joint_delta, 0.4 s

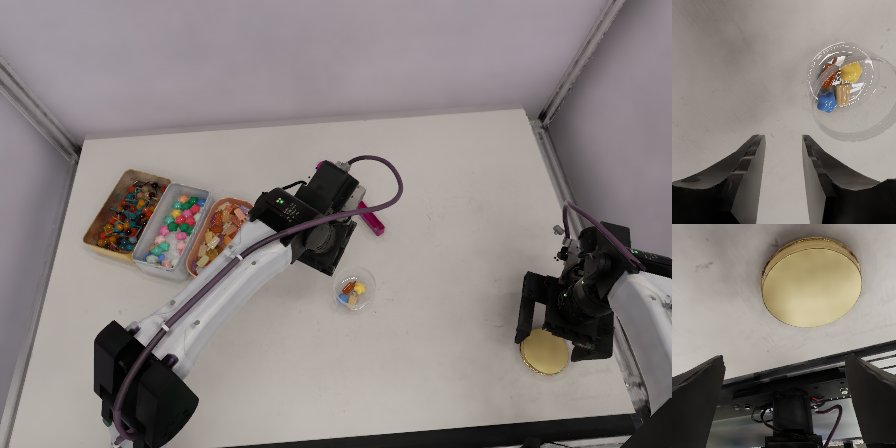R joints -20 87 59 -64 1 2, 198 -378 76, -2 0 -100, -40 -92 0, 89. L joints -41 126 118 -59 -3 -7, 366 -2 113, 27 -18 -95, -53 -85 1, 29. Camera 71 -19 826, 46 -2 -89, -8 -100 -2

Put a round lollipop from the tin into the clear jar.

R500500500500500500501 L658400363582466424499
